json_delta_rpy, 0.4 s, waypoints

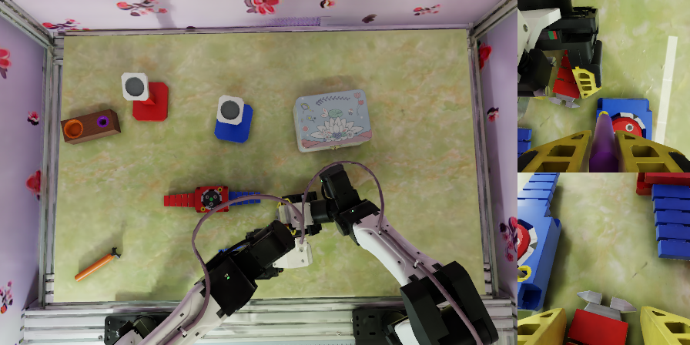R 268 -40 14, -13 80 -58, 99 15 -1, 47. L 209 -20 109, 7 -42 -91, -99 -12 -2, 13. Camera 307 20 862, 9 0 -100, -2 -100 0

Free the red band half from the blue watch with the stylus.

{"right": {"position": {"x": 2.8, "y": -5.0, "z": -1.4}, "rotation": {"roll": -0.5, "pitch": 0.3, "yaw": -0.6}, "grip": 0.49}, "left": {"position": {"x": -5.8, "y": -0.5, "z": -3.8}, "rotation": {"roll": 0.0, "pitch": 1.6, "yaw": -0.4}, "grip": 0.00}}
